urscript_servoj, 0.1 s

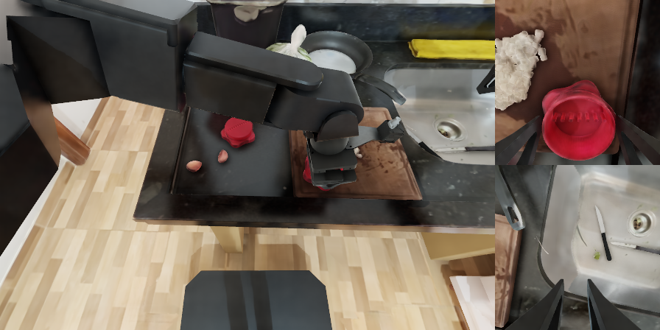R joints -67 73 71 -94 -84 -8 72, 556 -438 127, 28 6 -96, 21 -98 0, 24. L joints 79 -4 -102 100 78 9 -66, 429 -122 43, 0 -22 -98, -100 -1 0, 78. Torso joints 44. Base. Camera 217 26 418, 50 1 -86, 0 -100 -1
servoj([-1.1780, 1.2794, 1.2347, -1.6402, -1.4636, -0.1338, 1.2485]) # right
rq_move(194) # right
servoj([1.3727, -0.0646, -1.7889, 1.7390, 1.3674, 0.1545, -1.1600]) # left
rq_move(55) # left
set_torso([0.044])
set_base([0.000, 0.000, 0.0000])

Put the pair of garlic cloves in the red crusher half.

rq_move(192) # right
servoj([1.3781, -0.0646, -1.7905, 1.7373, 1.3719, 0.1582, -1.1627]) # left
rq_move(53) # left
set_base([0.000, 0.000, 0.0004])
